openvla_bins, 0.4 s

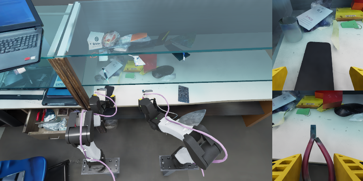R 61 56 970, -9 -47 88, 99 -9 6, 46. L -205 33 1059, 12 -57 81, 99 7 -9, 93. Camera 956, -3 -54 -84

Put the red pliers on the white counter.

100 125 154 127 130 128 109 128 129 129 128 128 128 255
